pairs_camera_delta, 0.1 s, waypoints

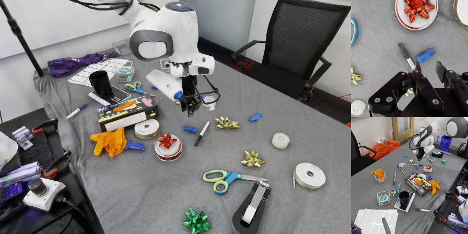R 43 -22 737, 10 71 70, -57 -54 62, 34. Camera 611, -6 -74 -67

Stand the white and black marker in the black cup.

position x=+64 y=-11 z=+31 rotation rx=-7.5 ry=-17.7 rz=-8.2 grip=-4
